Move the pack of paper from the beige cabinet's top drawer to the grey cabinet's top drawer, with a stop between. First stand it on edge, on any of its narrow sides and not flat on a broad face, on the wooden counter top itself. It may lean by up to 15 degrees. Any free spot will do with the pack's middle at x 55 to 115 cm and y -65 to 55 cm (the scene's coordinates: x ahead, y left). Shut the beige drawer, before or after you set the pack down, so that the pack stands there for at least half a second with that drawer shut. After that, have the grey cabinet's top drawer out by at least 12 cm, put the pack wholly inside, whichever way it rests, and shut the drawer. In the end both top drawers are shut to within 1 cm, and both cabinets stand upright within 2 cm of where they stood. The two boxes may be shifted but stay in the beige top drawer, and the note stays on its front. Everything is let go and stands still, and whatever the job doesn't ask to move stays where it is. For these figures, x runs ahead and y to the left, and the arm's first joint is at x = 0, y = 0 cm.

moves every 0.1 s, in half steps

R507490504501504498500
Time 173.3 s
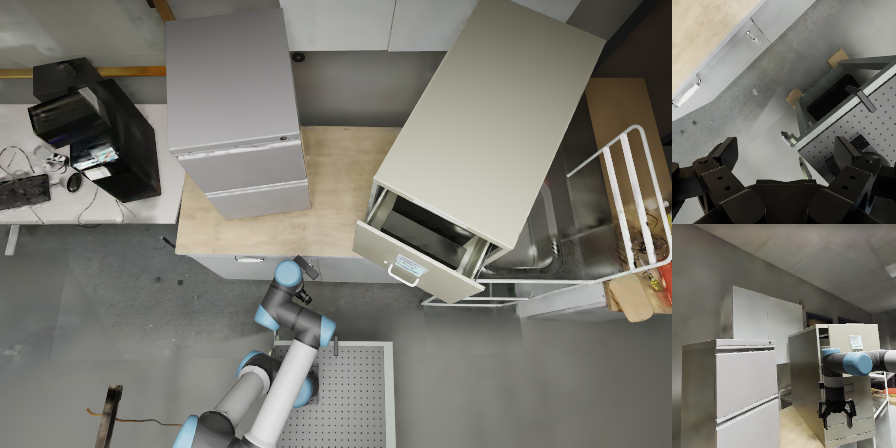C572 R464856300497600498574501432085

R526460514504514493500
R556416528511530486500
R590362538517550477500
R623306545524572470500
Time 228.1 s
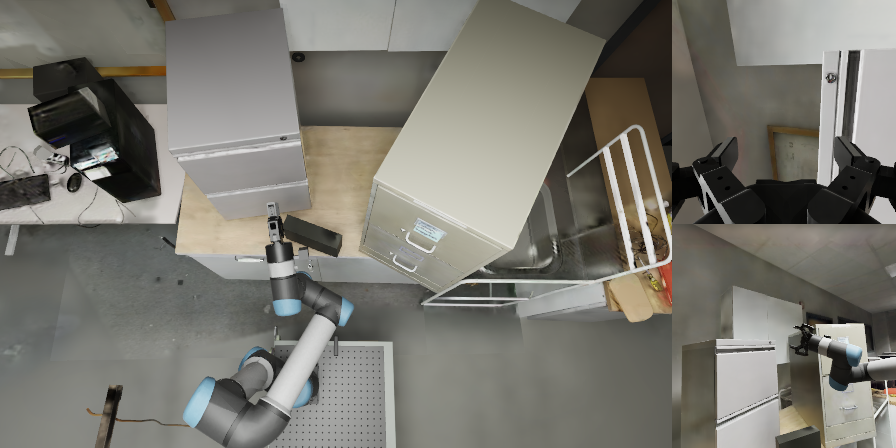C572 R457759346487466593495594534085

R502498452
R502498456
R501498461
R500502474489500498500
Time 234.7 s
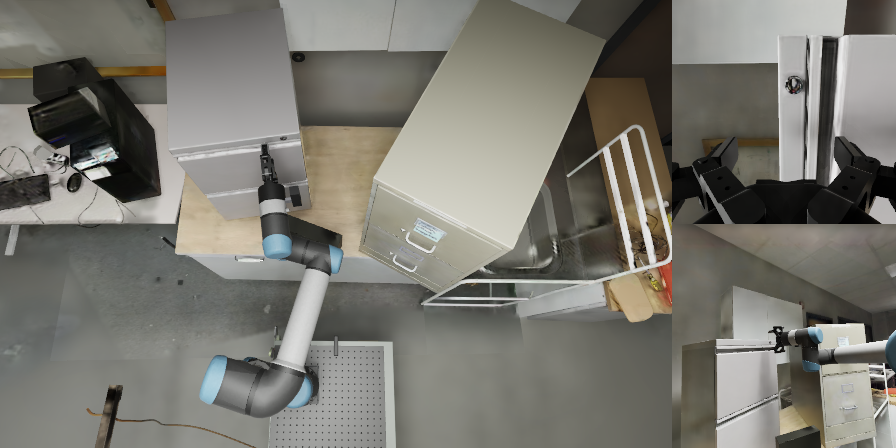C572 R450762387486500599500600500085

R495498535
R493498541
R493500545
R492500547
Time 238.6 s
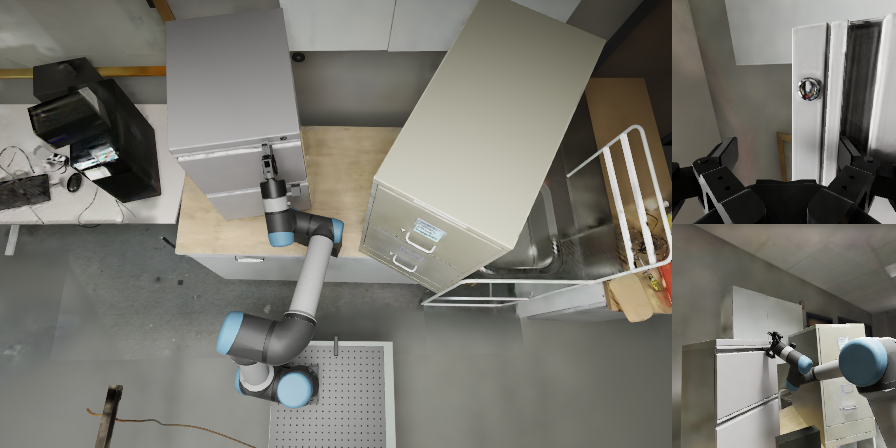C572 R450760393488452587493588547085

R503494476
R503494476
R503494476
R503494476
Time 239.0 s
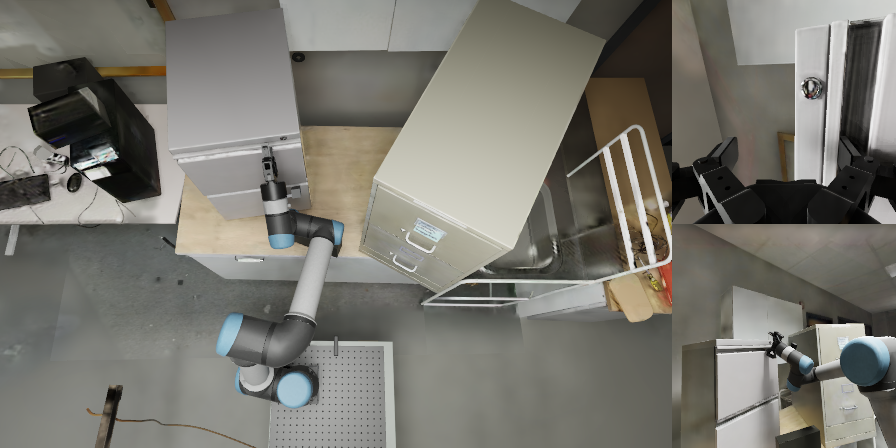C572 R450760392487452587493588548085

R502494478
R503494481
R503494481
R503494481
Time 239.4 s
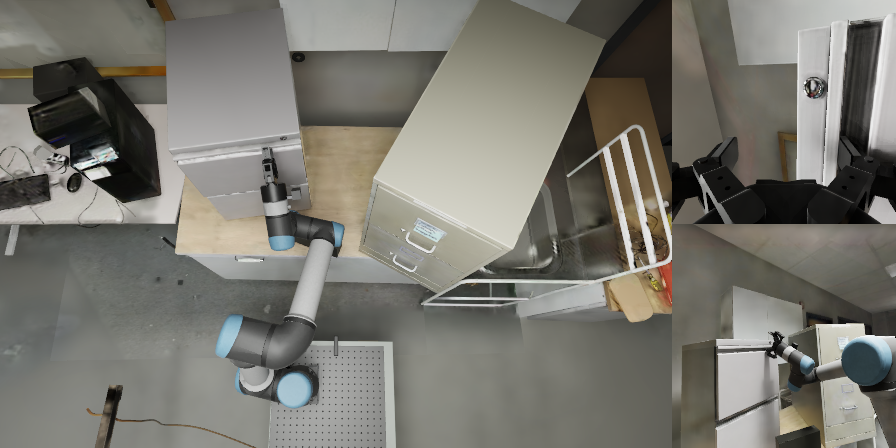C572 R450760391487452587493588548085

R503494481
R503494481
R503494481
R503494481
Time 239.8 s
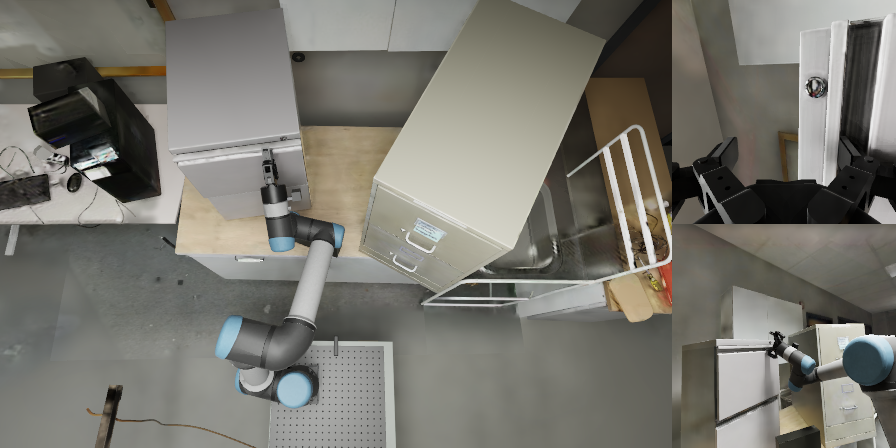C572 R450760390487452587493588548085

R503494481
R503494481
R503494481
R503494481
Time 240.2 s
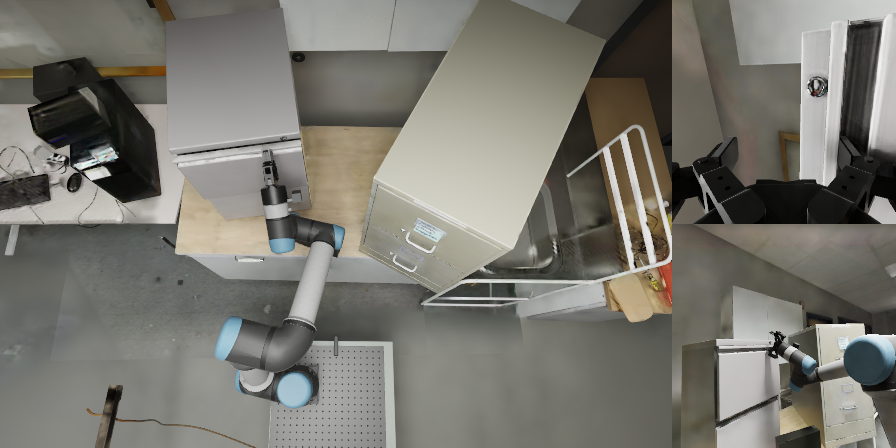C572 R450760389487452587493588548085

R502494482
R502494485
R501494487
R500494488
R502494489
R502494489
R502494489
R502494489
R502494489
R502494489
R502494489
R502494489
R502494489
R502494482
R502494478
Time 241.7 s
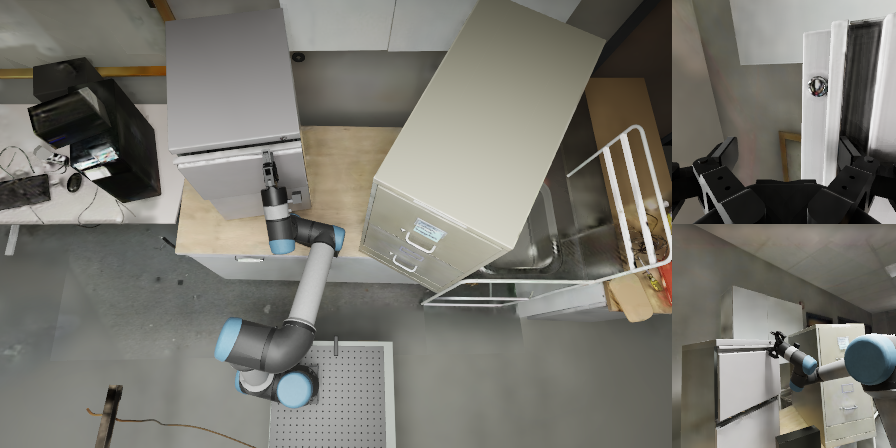C572 R450760388487452587493588548085

R505494465
R506494457
R506494461
R506494457
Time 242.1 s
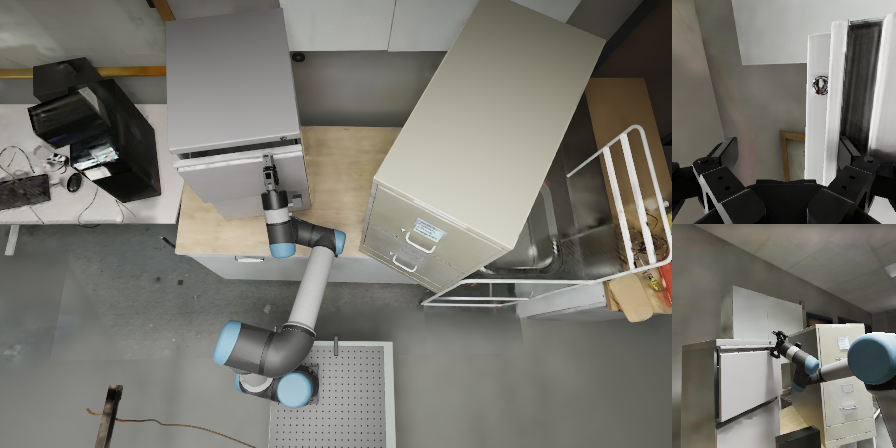C572 R451760385487452587493588548085

R507494452
R507494448
R507494443
R509492442
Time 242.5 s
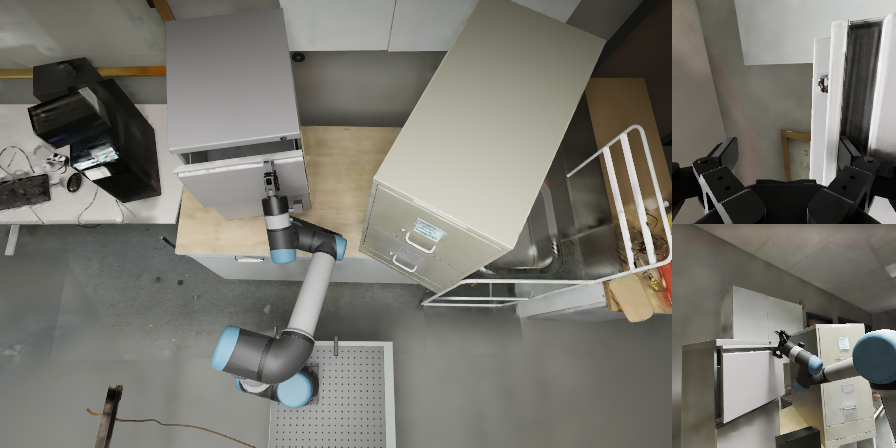C572 R452760380487452587493588548085

R507492440
R507492440
R507494448
R507492448
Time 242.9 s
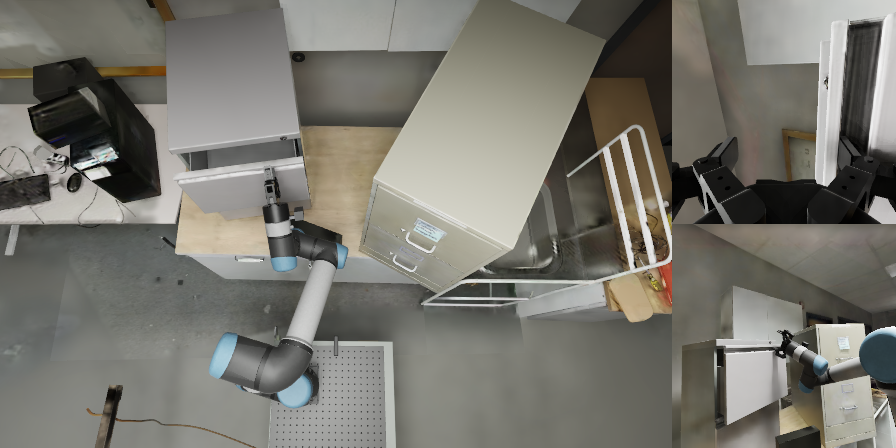C572 R452760374487452587493588548085

R505492447
R507492443
R507492440
R508492439
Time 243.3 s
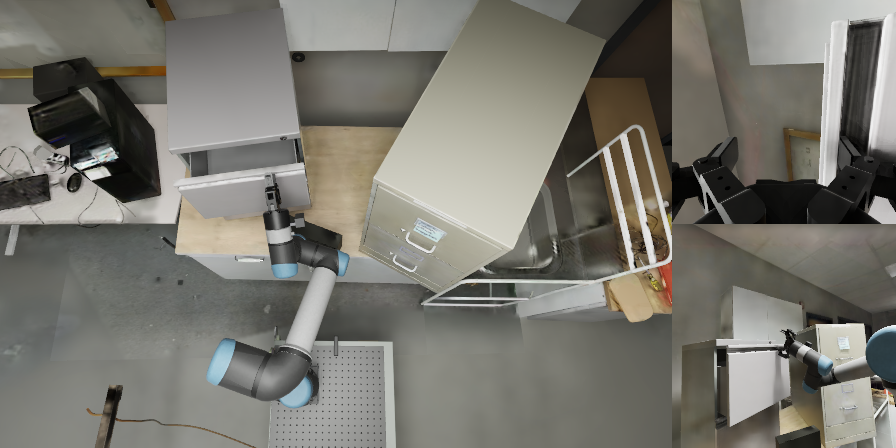C572 R453760369487452587493588548085

R508492439
R508492439
R507492448
R505492447
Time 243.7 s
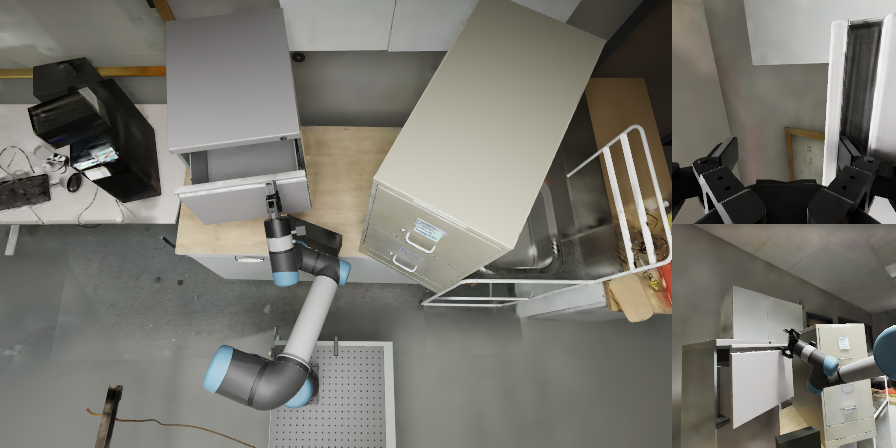C572 R454760364487452587493588548085

R505492447
R507492443
R507492440
R508492439
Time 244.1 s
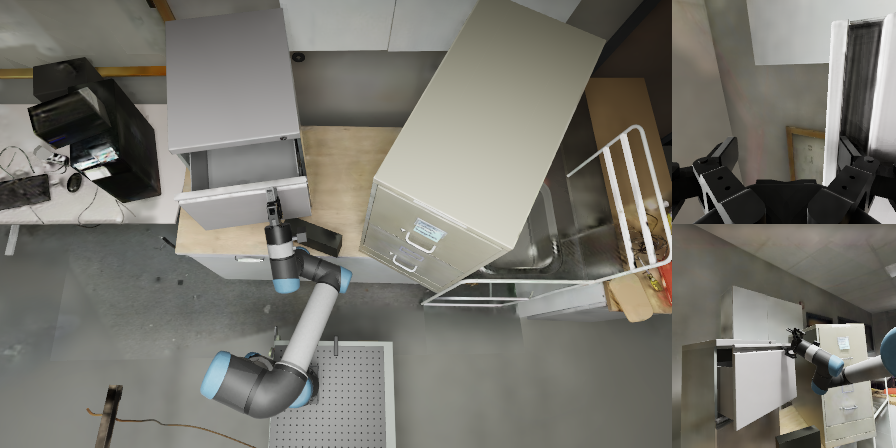C572 R455760359487452587493588548085

R508492439
R506492438
R505492447
R505492447
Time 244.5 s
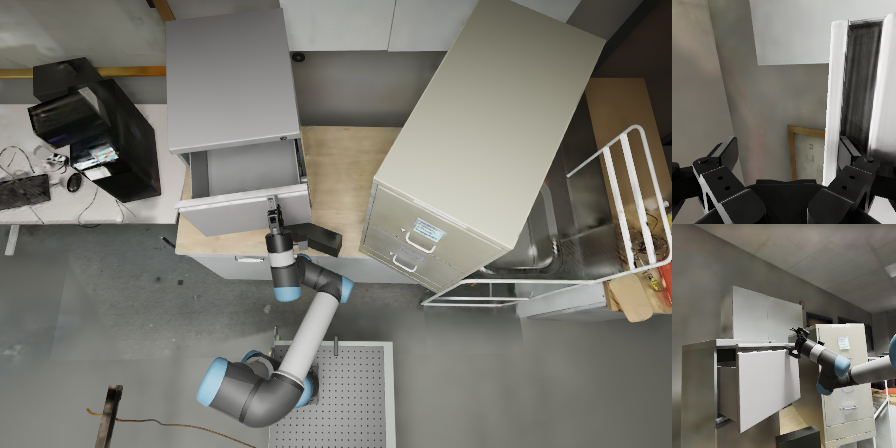C572 R456760353487452587493588548085

R505492447
R506492445
R506492442
R507492440
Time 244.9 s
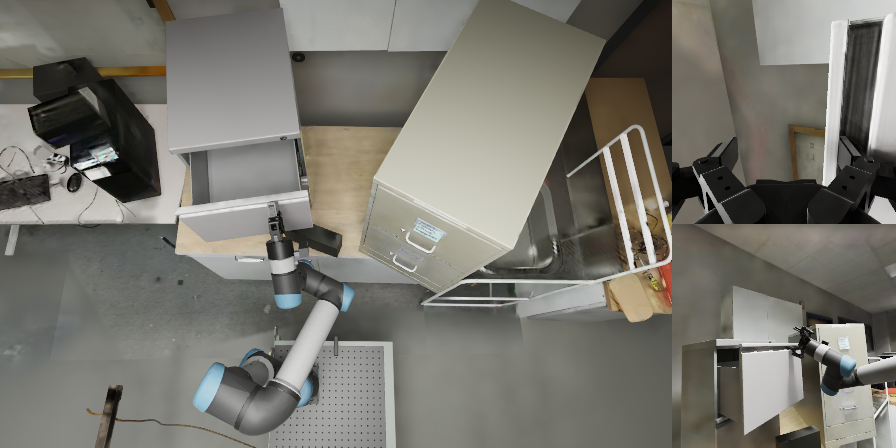C572 R456760348487452587493588548085

R506492438
R506492438
R505492447
R505492451
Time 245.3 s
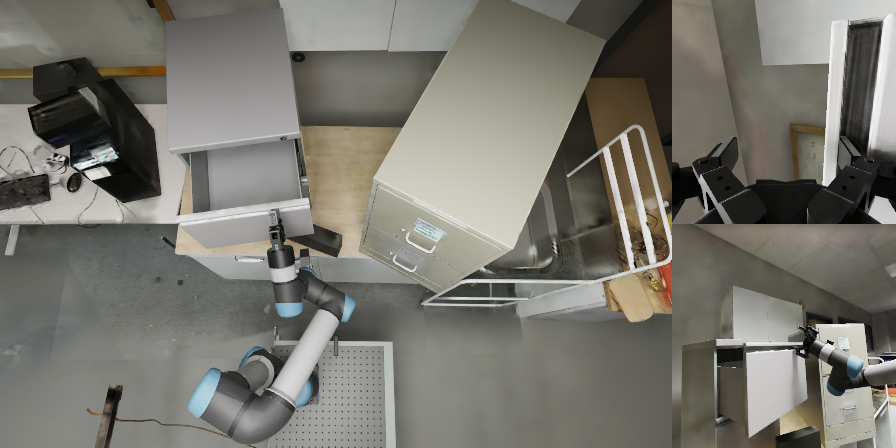C572 R457760342487452587493588548085

R504492455
R502496471487502499500
R500498486470502495500
R497502501455502493500
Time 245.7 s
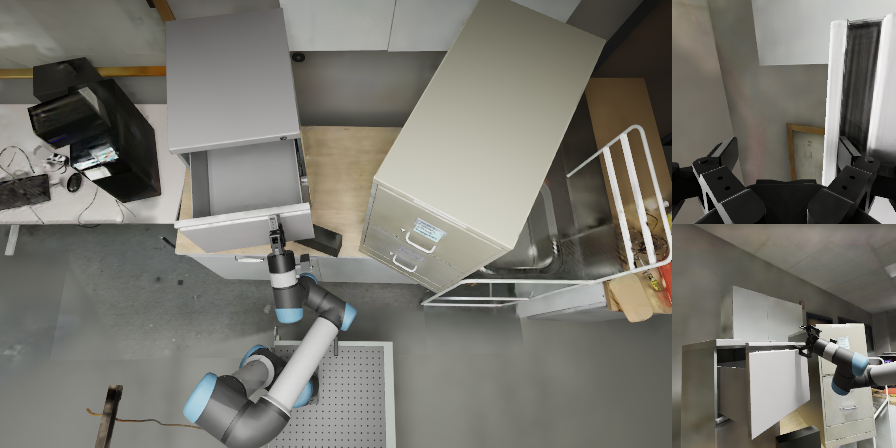C572 R457760339487457589493590543085

R496506510444502491500
R496508514437500491500
R494508517435500490500
R495506504446500492500
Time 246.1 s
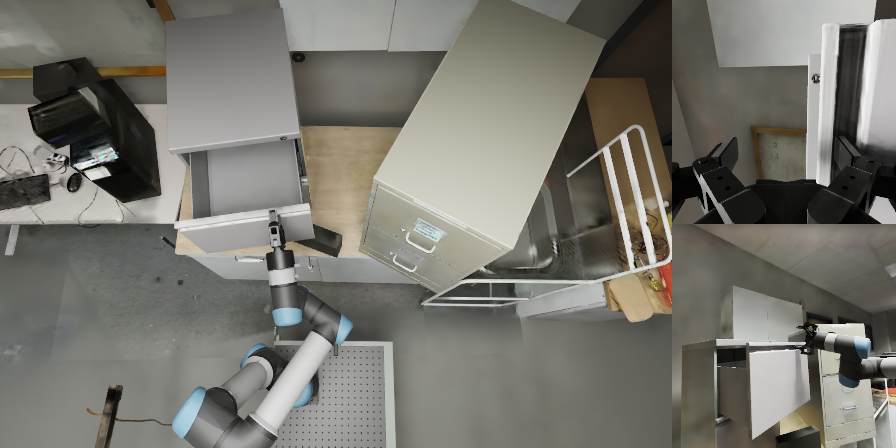C572 R458761342486481597497598519085

R495504492459500493500
R496500481473500495500
R497498475482500495500
R498496473488500497500
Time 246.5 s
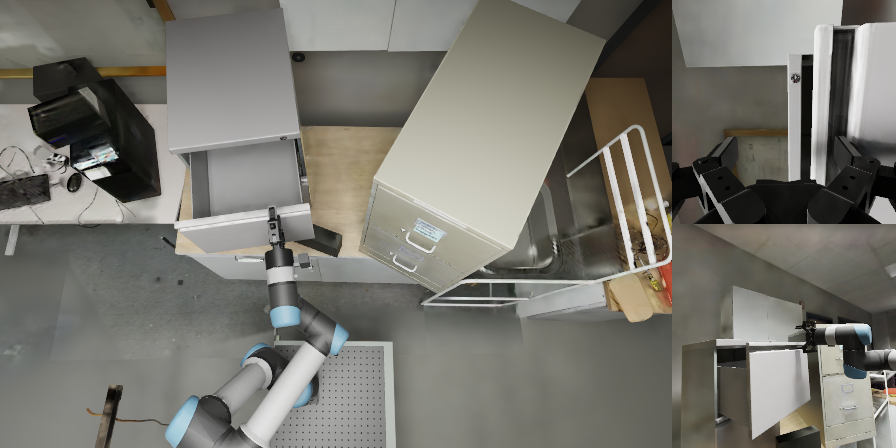C572 R457762341486495599499600504085

R500496474490500496500
R499496476492500497500
R498496477492500497500
R498494480
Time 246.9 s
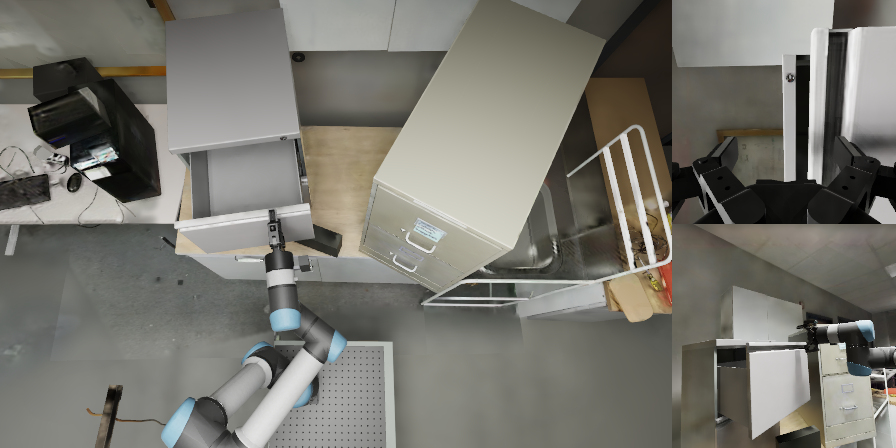C572 R458762339486500599499600500085

R499494483
R499494483
R501496484
R500496486
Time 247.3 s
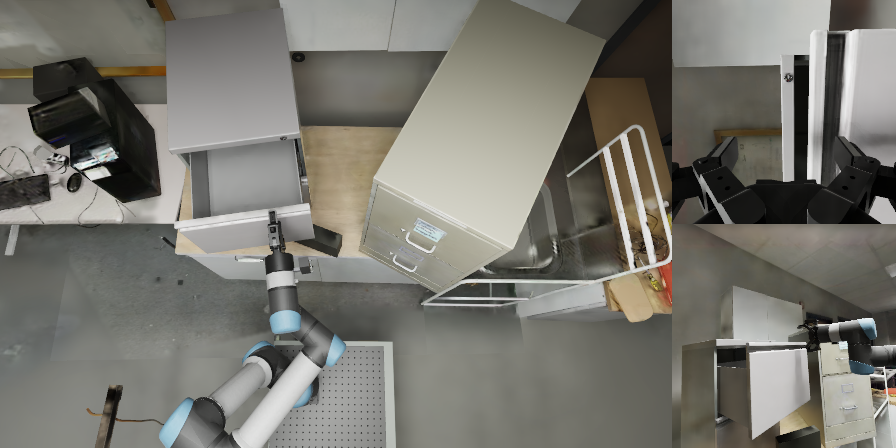C572 R458762338486501599499600499085

R500498486
R501500487
R501500487
R501502487
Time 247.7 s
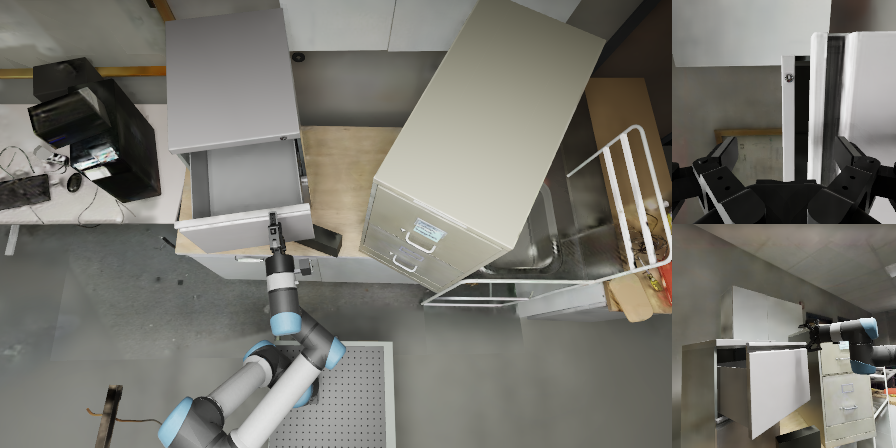C572 R458761337486501599500600499085

R500502488
R500502488
R500502488
R500502488
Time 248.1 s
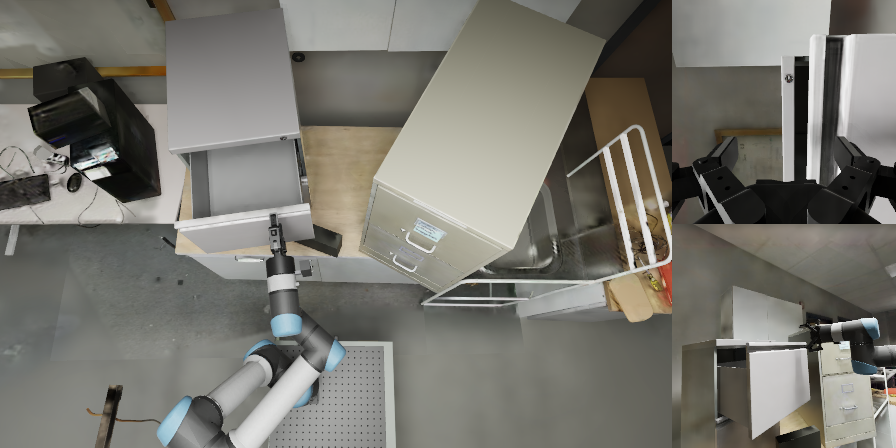C572 R459762336486501599500600499085

R499502487
R500502488
R499502490
R498502492
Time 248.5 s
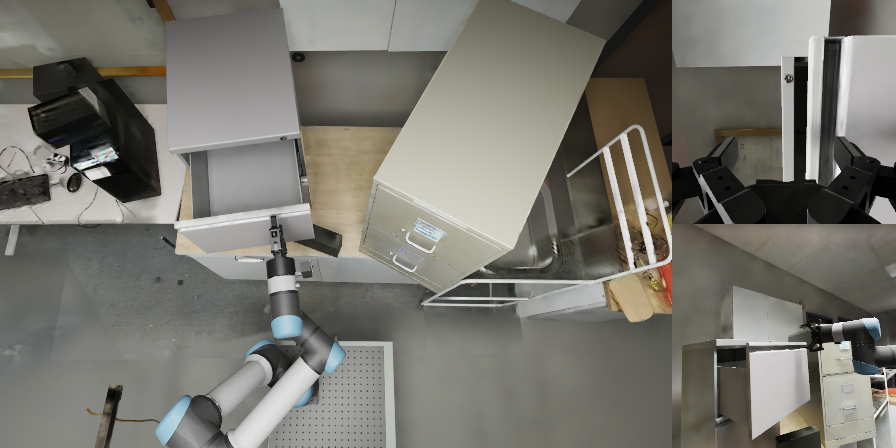C572 R459762335486501599500600499085

R497502493
R497500493
R498500496
hold
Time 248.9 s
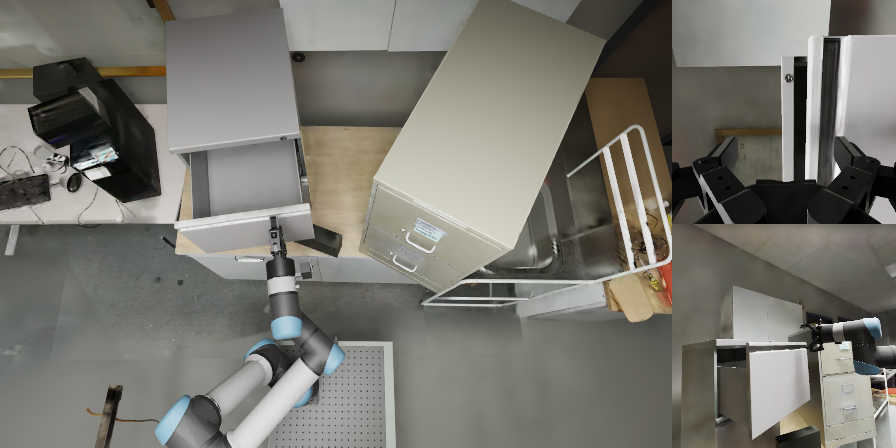C572 R459762334486501599500600499085

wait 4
R522522502495504504500
R577578506482516517500
R648656501469532535500
R712732487454548554500
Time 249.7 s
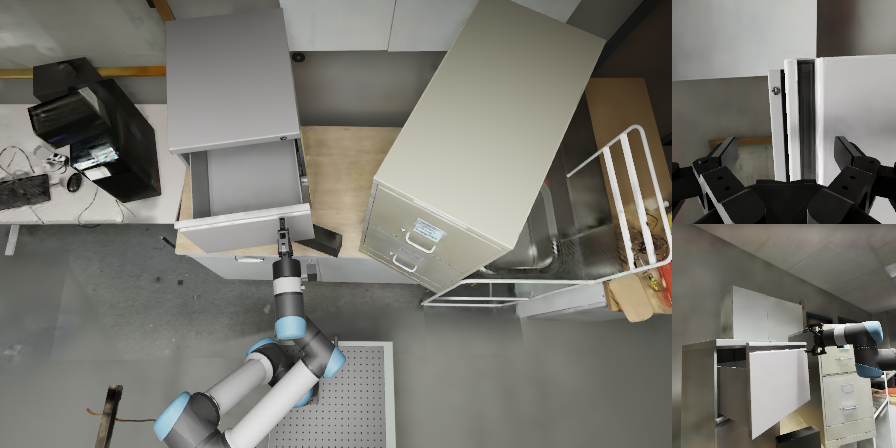C572 R467770335492506599494600493085

R682704485463542548500
R636654484472532537500
R639672467472536544500
R640686454472538548500
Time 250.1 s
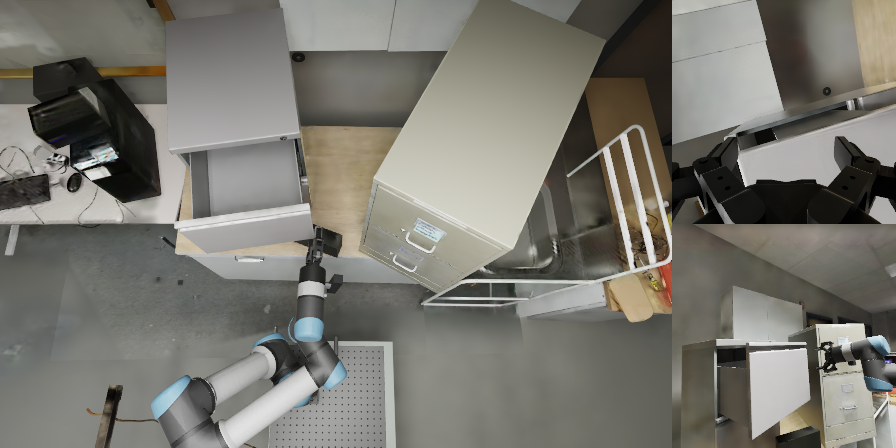C572 R487793333505521598473595482085

R631678450475536548500
R599638459482528536500
R560588472488518523500
R531548484494510513500
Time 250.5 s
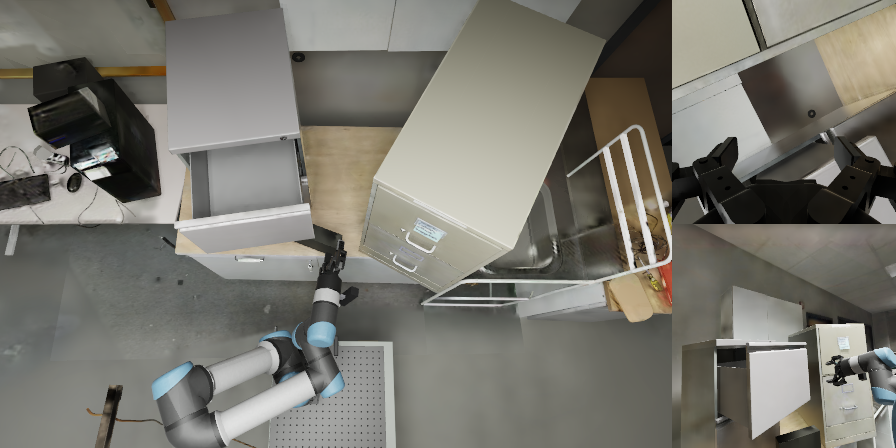C572 R500810328513531594456587478085

R514522492497506505500
R507510497
R504504498
hold
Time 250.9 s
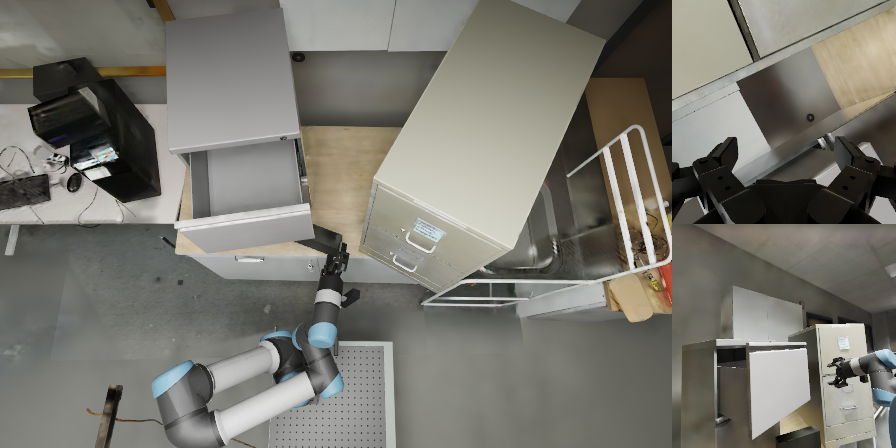C572 R501813327515532594454586478085

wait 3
R501504506498498503500
R507522523493494512500
R512552548481490523500
R515592578467482538500
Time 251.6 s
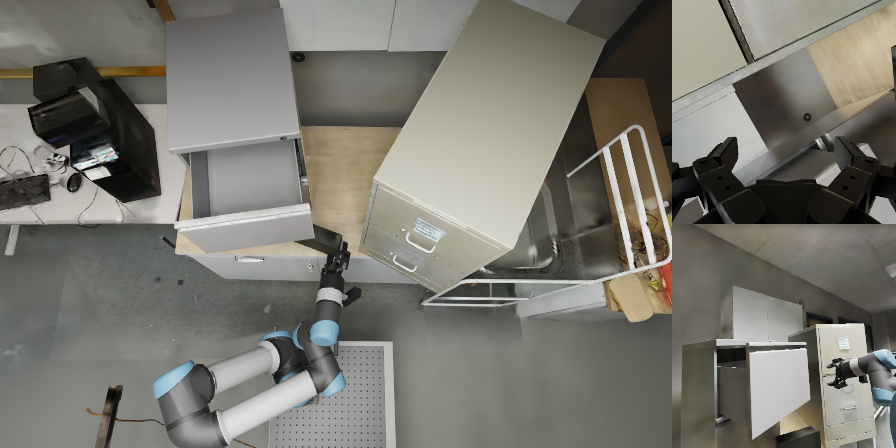C572 R502815329512535593451583475085

R508638607450476549500
R489686630435468558500
R460730643422462560500
R459690614435468547500
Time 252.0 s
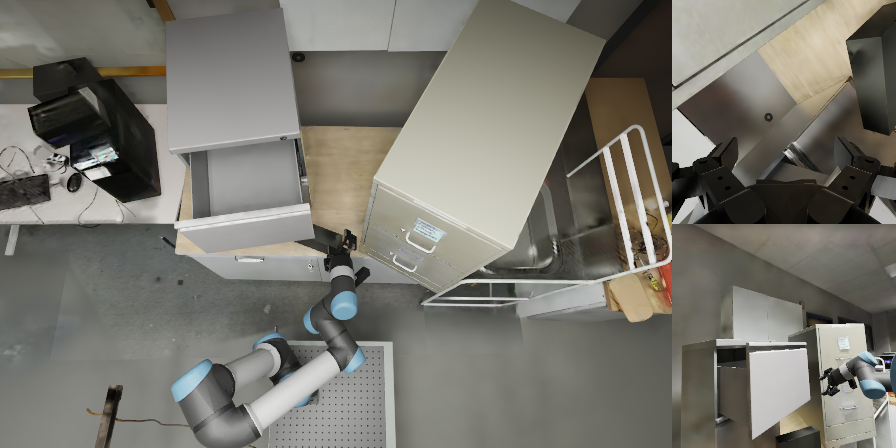C572 R502834343492556582439562451085

R432714608428462542500
R406728597423460539500
R419682572439466530500
R398696564435464528500
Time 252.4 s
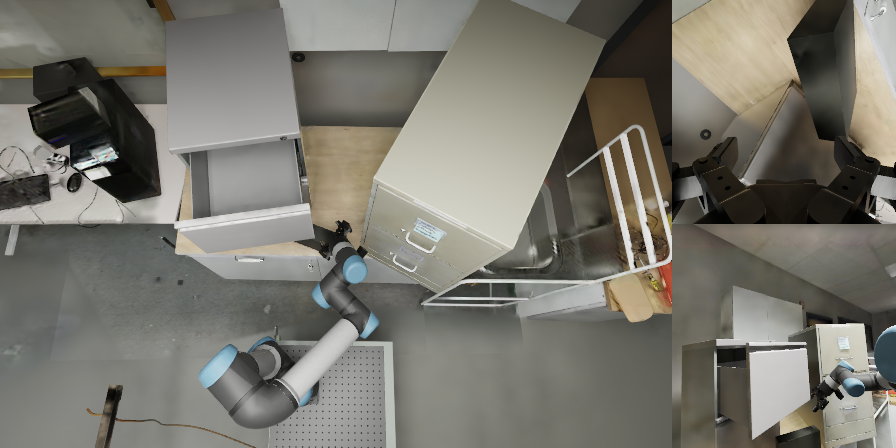C572 R493859355470574560440534428085

R392692548436462526500
R389682537439464521500
R406652526451468518500
R432606514465478511500
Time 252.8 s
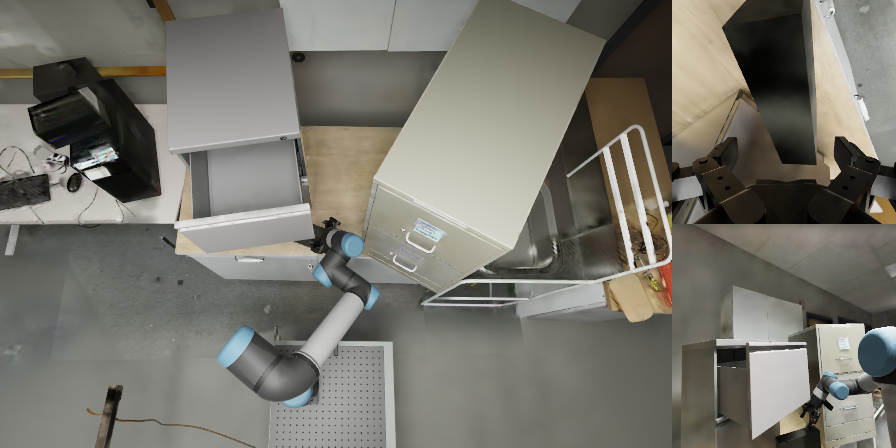C572 R481880360456582536449510415085

R459564509480486506500
R478536505488492504500
R488518504494496501500
R495512504
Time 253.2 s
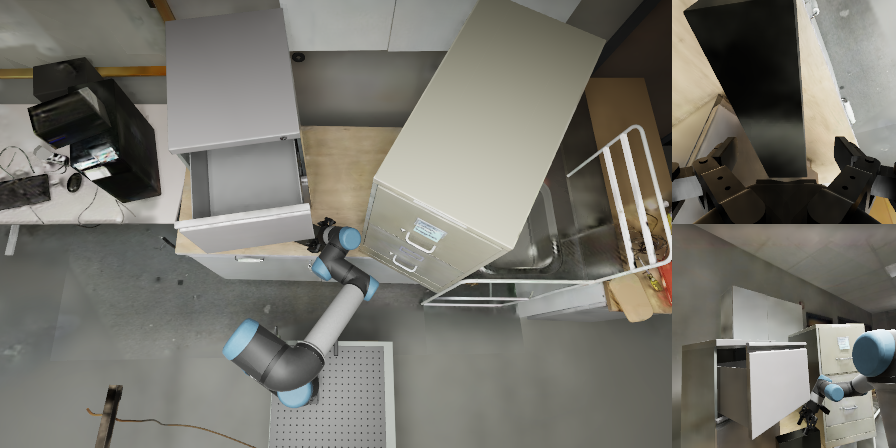C572 R478885360453584529452504412085

R496508502
R498506503
R499504502
R501500503
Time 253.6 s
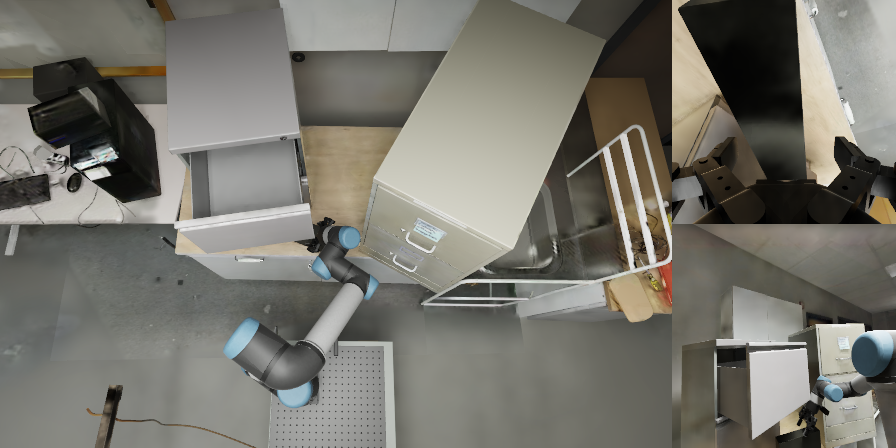C572 R477886360453584528453503412085

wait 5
R497504508497492498500
R495510518493484496500
R496512521492482495500
R493520522492482495500
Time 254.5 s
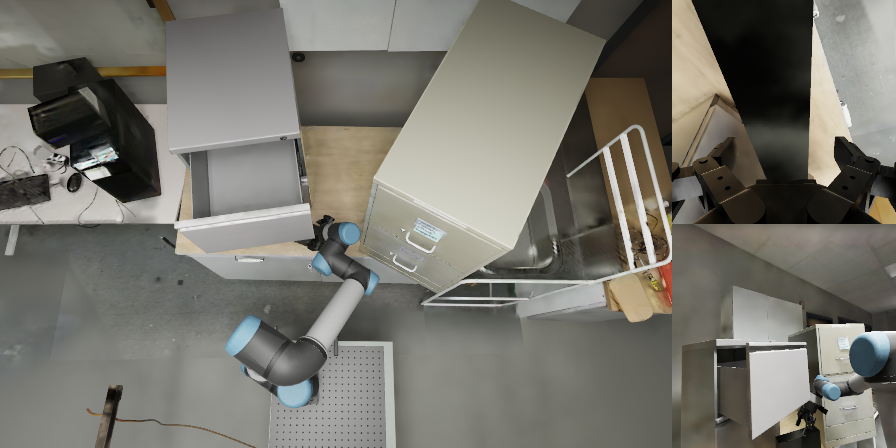C572 R477887362453585524457502410085

R493526522492482495500
R492536516493488496500
R493542512495492497500
R493546507496496500500
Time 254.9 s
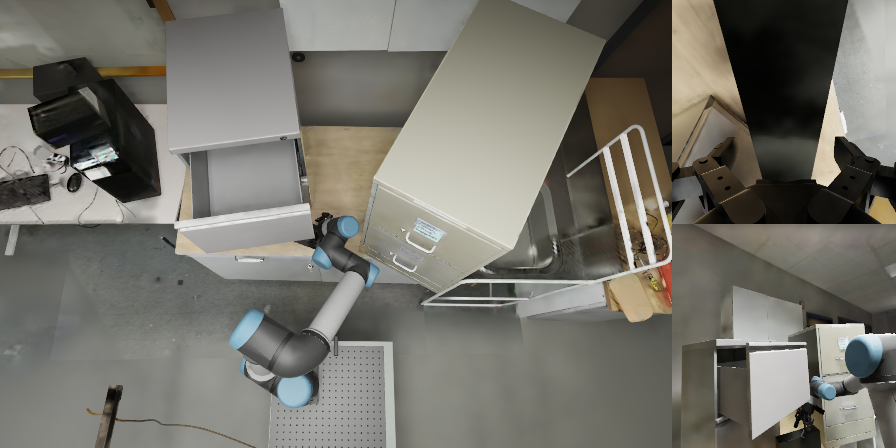C572 R476890364453586519462500408085

R494548506
R493542503
R496538500
R497534498
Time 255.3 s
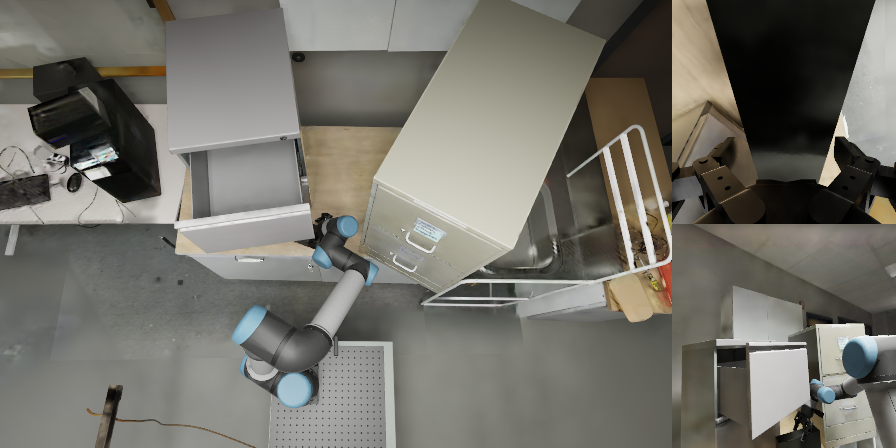C572 R476895365453586519463500407085

R497528498
R497524498
R496518495500500500460
R496514495500500500460
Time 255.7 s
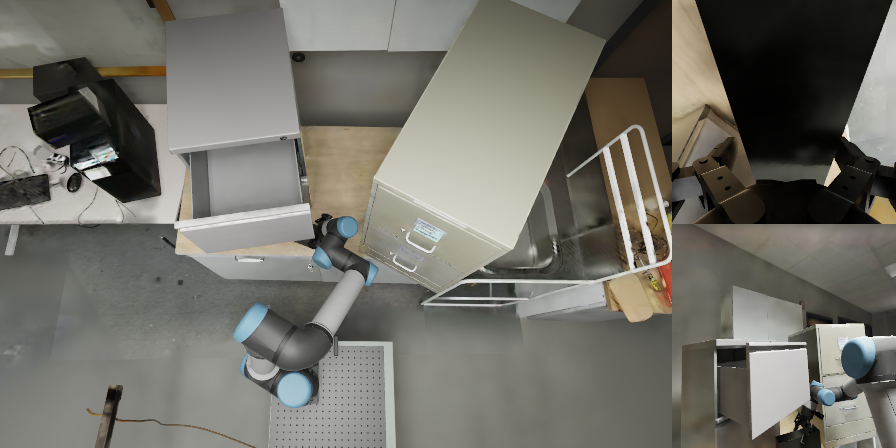C572 R476897365453586519463500407085

R496510495500500500460
R496508495
R498506496499500502460
R497506498499500502460
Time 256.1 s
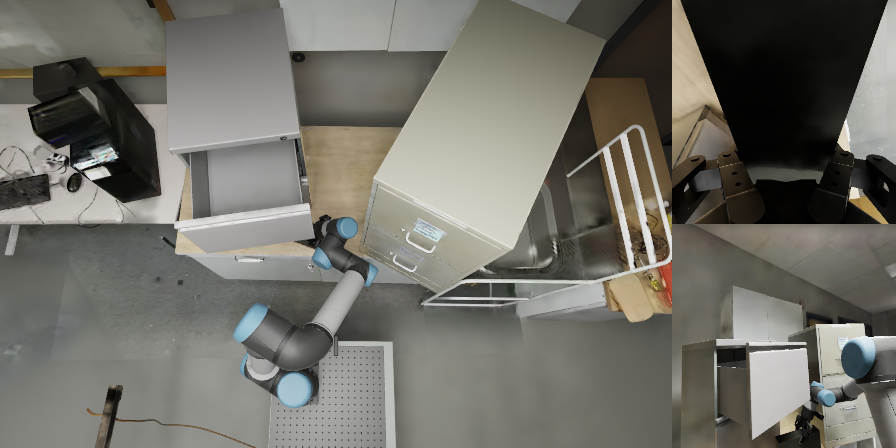C572 R476897365454586519463500407055

R498502496499500502460
R498502496499500502460
R498502496499500502460
R498502496499500502460
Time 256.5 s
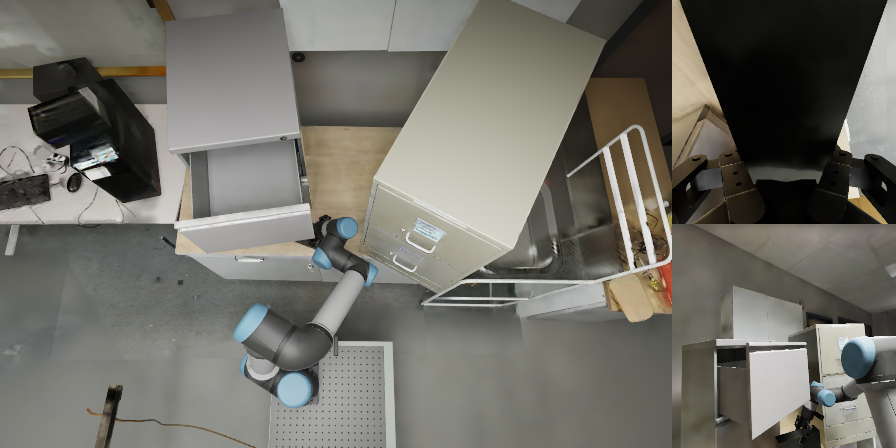C572 R476897365453586519463500407053

R498502496
R498502496
R498504496
R498504496
R498492496
R498478496
R499470490498502499490
R498460485498504499490
R499452483499508497490
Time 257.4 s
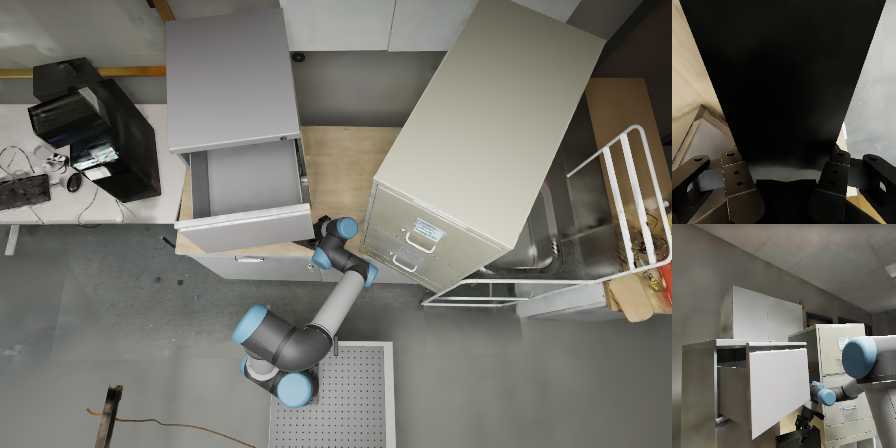C572 R475896364453586518462499407053

R498446480502510497490
R501454484502508497490
R500462488502506497490
R502472494
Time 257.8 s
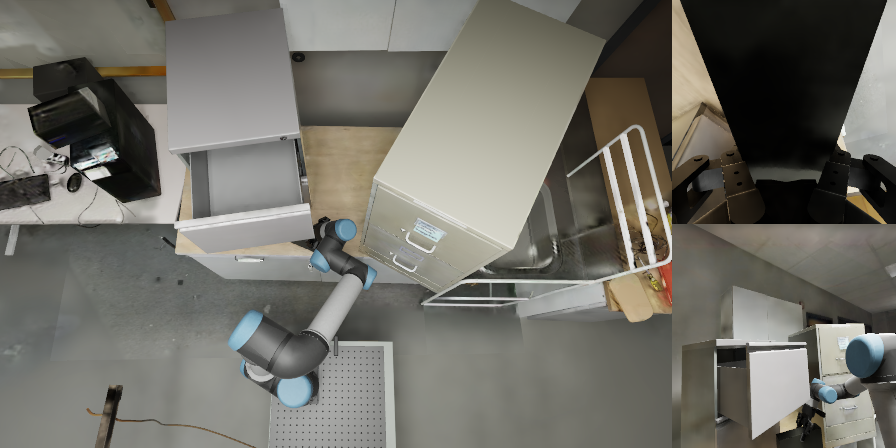C572 R475892362454587519459498409054

R502478497
R503480499
R502482501
R503484502
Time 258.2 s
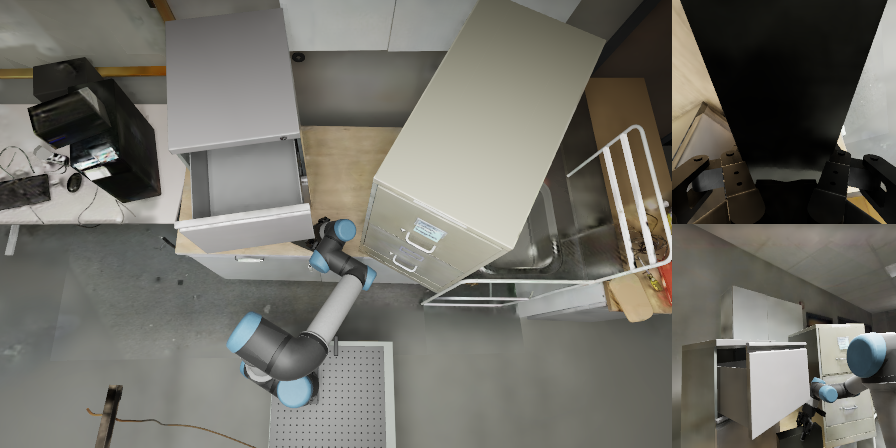C572 R475891361455587519459499409054

R503488502
R503492502
R502496501
hold
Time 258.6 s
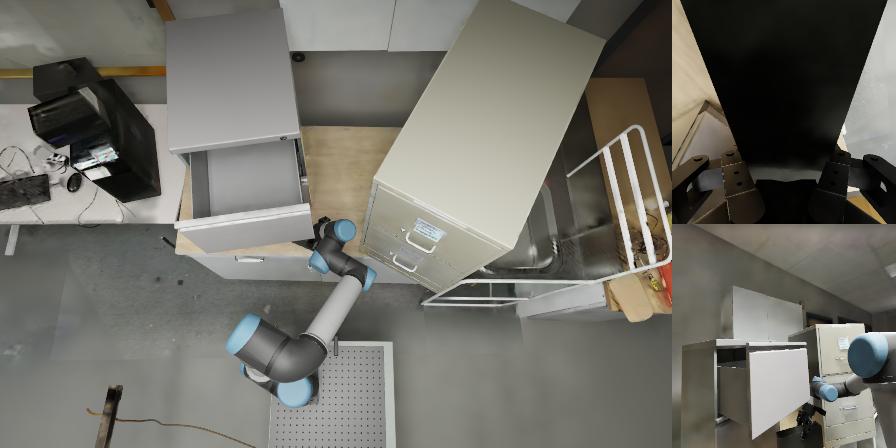C572 R475890361455587520458500409054

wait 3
R512490496499506502490
R542458479491524506490
R580412451482548510490
R617364415472576518490
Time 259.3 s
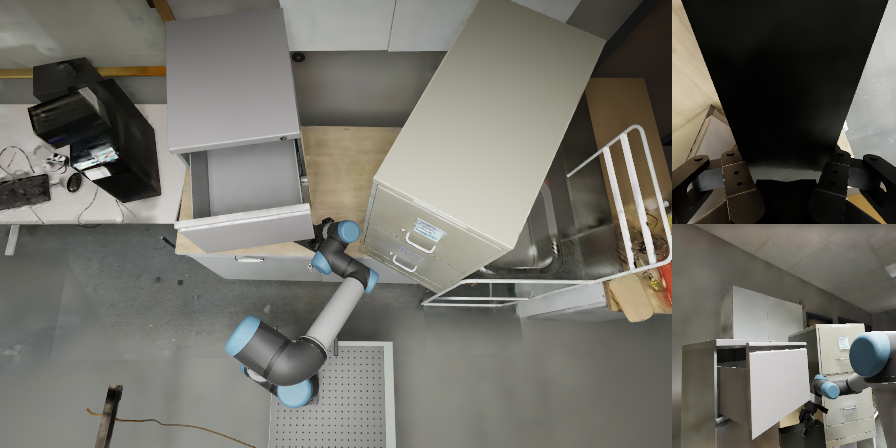C572 R480885359455587521451496413053

R640326380465598523490
R613354396471582520460
R606344377469590523460
R588346368468590525460
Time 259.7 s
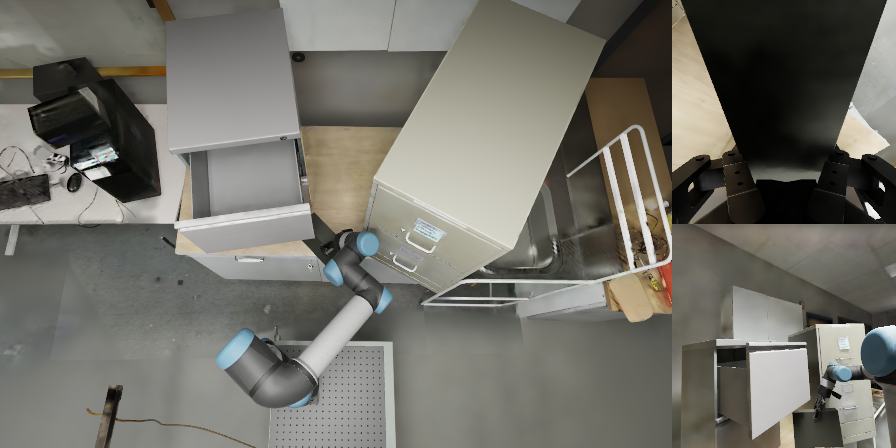C572 R495867346457586526424481438052

R574354367471588524490
R554378385474574522490
R533416417483552515490
R518450450489532510490
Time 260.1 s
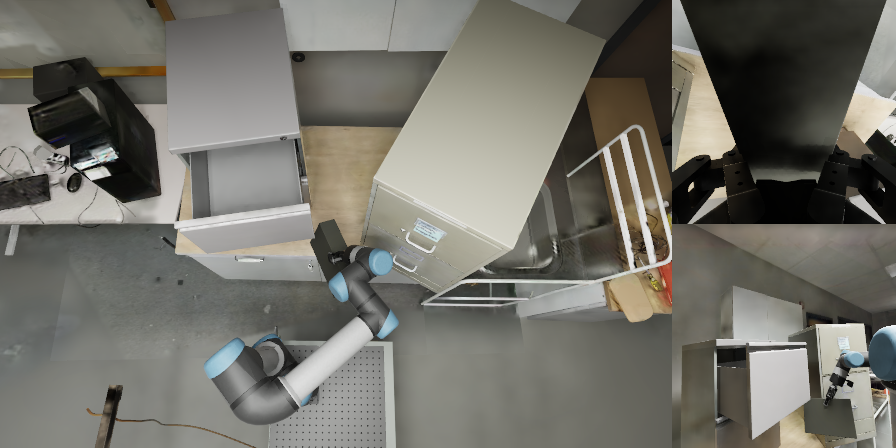C572 R503852332458586531411468467052

R507474474494516506490
R503488488496508502490
R499496494
R499498497
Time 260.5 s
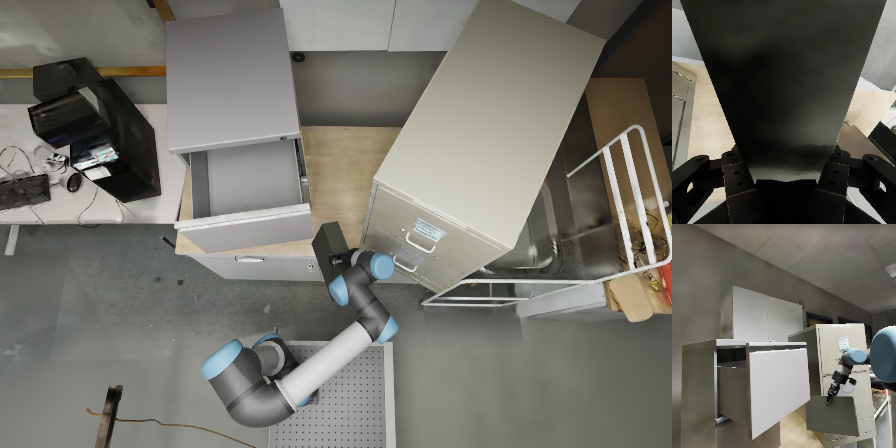C572 R503849330458585531410467472053

hold
hold
hold
R504488505504498498490
R513450520510496492490
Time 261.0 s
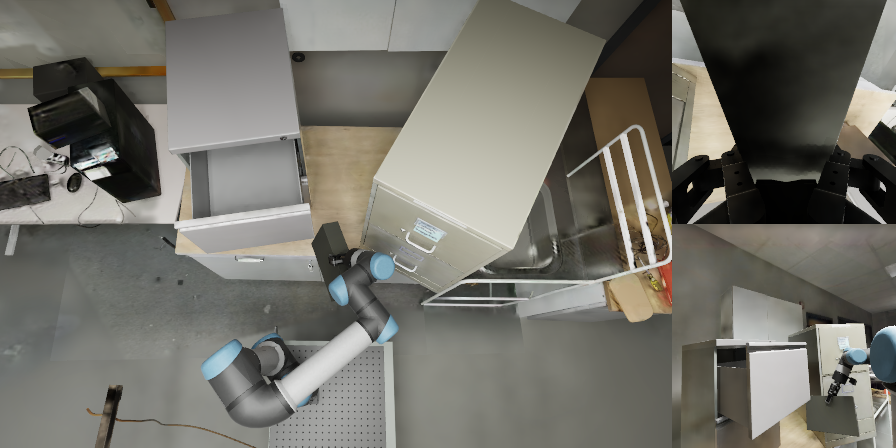C572 R503849330459586531410467472053

R524390541521490482490
R532320562533484474490
R531248579545478462490
R522284566539480468490
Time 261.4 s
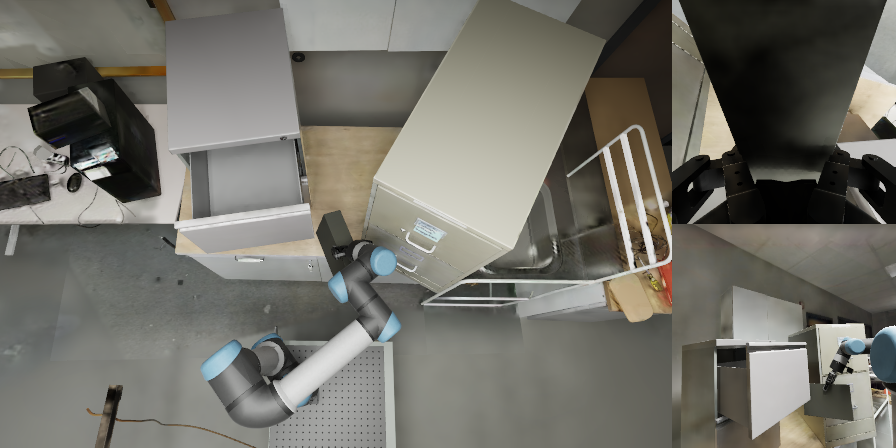C572 R507830336465585539409479465052

R511242566545476462490
R493206560549474455490
R490262546540478463490
R473226540546474458490
